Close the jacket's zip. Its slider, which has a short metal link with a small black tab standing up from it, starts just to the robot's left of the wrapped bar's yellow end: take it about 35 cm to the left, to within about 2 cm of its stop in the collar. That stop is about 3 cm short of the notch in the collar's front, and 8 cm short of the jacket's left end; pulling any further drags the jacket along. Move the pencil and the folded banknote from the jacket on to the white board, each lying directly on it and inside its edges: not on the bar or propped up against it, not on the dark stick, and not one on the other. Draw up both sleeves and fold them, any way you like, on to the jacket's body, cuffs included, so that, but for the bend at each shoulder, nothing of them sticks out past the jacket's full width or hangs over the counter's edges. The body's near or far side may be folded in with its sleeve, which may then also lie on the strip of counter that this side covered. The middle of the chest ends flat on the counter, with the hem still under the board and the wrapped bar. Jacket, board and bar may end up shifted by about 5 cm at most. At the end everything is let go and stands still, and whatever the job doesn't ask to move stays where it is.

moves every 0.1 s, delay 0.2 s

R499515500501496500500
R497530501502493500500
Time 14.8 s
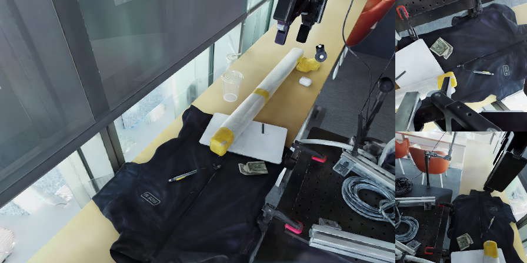C544 R554569387485596477427474437088e649486321

R496541501504490499500
R495549501505488499500
R496552502505487499500
R496550502506487499500
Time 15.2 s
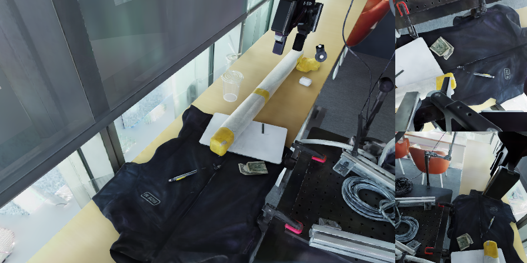C544 R553574387486596477430474433088e648485321

R497549503506487499500
R497548503506486499500
R497547503506486499500
R497548503506486499500
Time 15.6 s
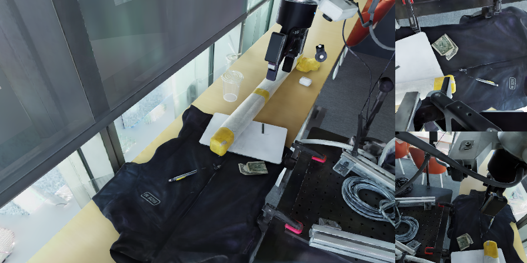C544 R551591387490597480439478424088e642485325

R497549503506486499500
R496548503506487500500
R496548503506487500500
R496548503506486499500
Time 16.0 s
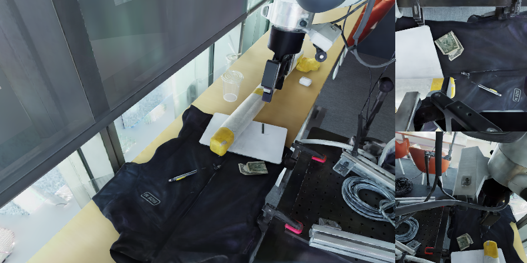C544 R550605387493598483449482416088e636486329

R497547502505486499500
R496548502505486499500
R496549503505486499500
R495548503506487500500
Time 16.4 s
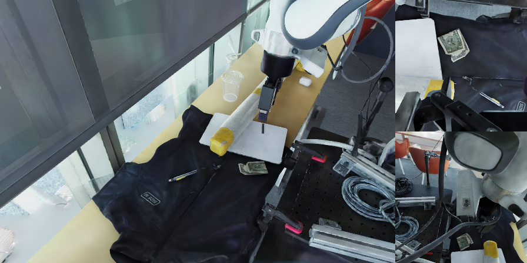C544 R549618388495599486459485410088e629487333

R495548503506486500500
R495549503506486499500
R496548503505486499500
R495548503505486499500
